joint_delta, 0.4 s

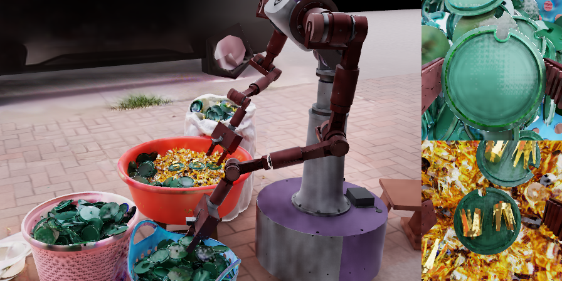R joints 148 -55 -143 -103 8 59 35, 304 -230 438, 51 10 -85, 37 -92 11, 91. L joints 41 98 -84 -71 13 45 -11, 458 370 371, 50 0 -87, -1 -100 0, 76. Camera 541 1834 1284, -10 -93 -34, -99 11 0

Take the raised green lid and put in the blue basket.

R483486521515494492481501 L500491514502496501485487
